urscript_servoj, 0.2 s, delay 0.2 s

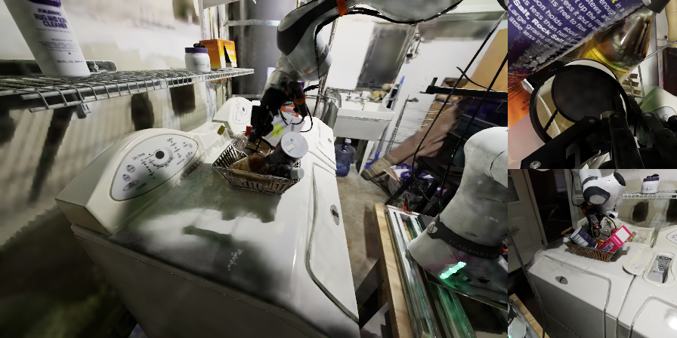R joints 7 8 -17 -115 50 113 -23, 595 62 151, 12 67 -73, 14 72 68, 5. Camera 380 529 356, 35 -78 -52, -90 -43 5
servoj([0.1255, 0.1354, -0.2958, -2.0015, 0.8764, 1.9728, -0.3959])
rq_move(239)

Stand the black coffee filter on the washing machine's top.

servoj([0.1111, 0.0045, -0.3254, -1.9092, 0.6522, 1.8268, -0.2227])
rq_move(255)
